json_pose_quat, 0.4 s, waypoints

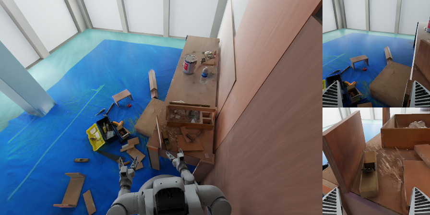R 410 -104 78, 86 18 -49, 15 -98 -10, 119. L 336 264 208, 93 2 -36, 2 -100 1, 119. Camera -86 28 1313, 63 -4 -77, -9 -100 -2
{"right": {"position": [0.410, -0.104, 0.078], "rotation": [0.081, -0.861, -0.038, -0.500], "gripper": 0.119}, "left": {"position": [0.336, 0.264, 0.208], "rotation": [0.005, -0.824, -0.012, -0.567], "gripper": 0.119}}

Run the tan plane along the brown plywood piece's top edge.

{"right": {"position": [0.431, -0.077, 0.066], "rotation": [0.055, -0.861, -0.096, -0.497]}}
